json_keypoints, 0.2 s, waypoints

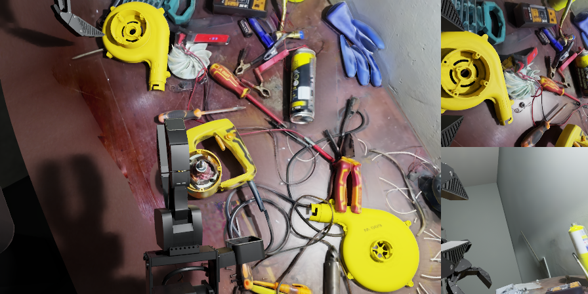R 309 -68 262, 40 88 25, -17 33 -93, 60. L 338 284 93, 47 -37 -80, -75 -65 -14, 108. Camera 275 -280 778, 15 27 -95, 87 -49 0
{"right": {"points": [260.8, -174.4, 232.1, 315.5, -81.8, 298.6, 302.1, -55.1, 224.5]}, "left": {"points": [280.8, 328.7, 188.5, 290.2, 242.2, 84.1, 385.5, 325.5, 101.8]}}

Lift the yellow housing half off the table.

{"right": {"points": [260.6, -174.2, 231.9, 315.5, -82.0, 298.9, 302.1, -54.9, 224.3]}, "left": {"points": [288.2, 322.9, 178.1, 297.0, 237.2, 72.9, 392.4, 320.4, 90.7]}}
